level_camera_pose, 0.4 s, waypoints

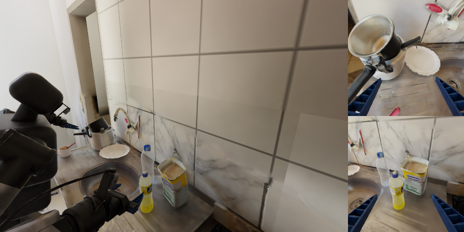R -163 444 499, 38 27 89, 92 3 -40, 101. L -731 454 1158, 77 49 41, 54 -18 -82, 101. Camera 698, 0 30 95, 100 0 0
R459611375538527589592503460101 L317614540577549541554482418101

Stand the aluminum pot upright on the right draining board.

L317623560574542553568457440101
